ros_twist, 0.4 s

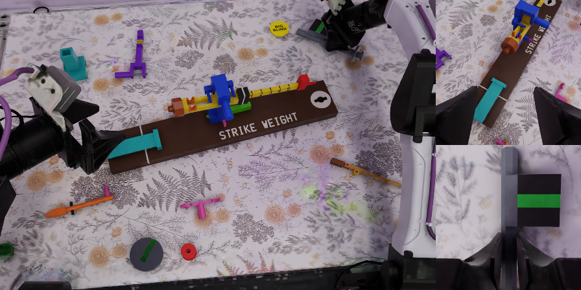R 570 -295 25, 38 48 -79, 79 -61 1, 16. L 266 179 256, 62 -73 -30, -76 -65 1, 62. Camera -47 19 813, 42 -2 -91, -7 -100 -1

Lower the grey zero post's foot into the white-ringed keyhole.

right_twist: {linear: {x: -0.145, y: 0.188, z: 0.249}, angular: {x: 0.00, y: -0.03, z: 0.10}}
right_gripper: {position: 0.000}
left_twist: {linear: {x: 0.000, y: 0.000, z: 0.000}, angular: {x: 0.00, y: 0.00, z: 0.00}}
left_gripper: {position: 0.063}
